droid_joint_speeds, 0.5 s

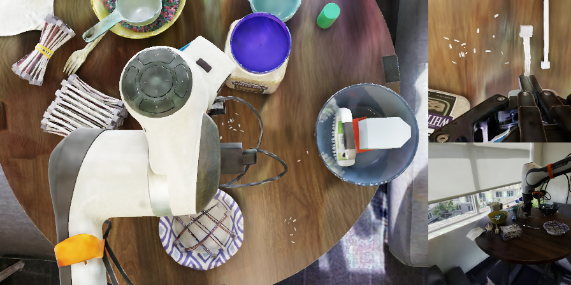R joints -3 27 5 -81 -3 110 -3, 700 3 80, 2 0 -100, -10 100 0, 4. Camera 614 -64 852, 5 3 -100, 0 -100 -3

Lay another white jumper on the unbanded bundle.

[0.00, 0.00, 0.00, 0.00, 0.00, 0.00, 0.00, 1.00]
